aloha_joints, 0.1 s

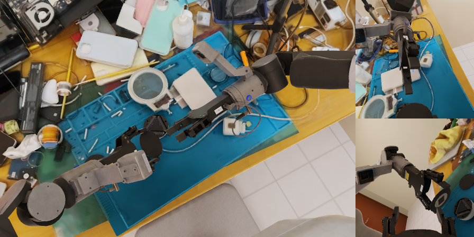R joints 65 57 -104 -91 105 17 61, 324 -31 171, -14 99 0, 49 7 -87, 69. L joints -54 68 81 -121 -27 9 -30, 338 38 127, 20 -77 -61, -93 5 -37, 66. Camera 158 52 810, 29 -15 -95, -45 -89 0
[-0.950, 1.181, 1.415, -2.113, -0.467, 0.160, -0.521, 0.93, 1.136, 1.002, -1.820, -1.582, 1.827, 0.300, 1.062, 0.98]

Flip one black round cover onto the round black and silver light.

[-0.879, 1.229, 1.427, -2.082, -0.456, -0.073, -0.451, 0.87, 1.136, 1.002, -1.820, -1.582, 1.827, 0.300, 1.062, 1.00]
